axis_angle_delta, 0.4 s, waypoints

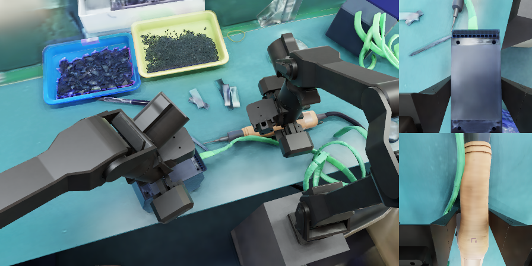R 223 -327 17, -3 0 -100, 100 -6 -3, 39. L 165 -56 103, 5 -29 -95, -98 -21 2, 58. Camera -3 -66 683, 37 -11 -92, -28 -96 1

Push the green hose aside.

right position: 0.0 0.1 0.0; rotation: 0.47 0.19 -0.86 0.1; gripper: 6.2
left position: 0.1 0.0 -0.1; rotation: 0.07 -0.50 0.86 0.2; gripper: 7.9
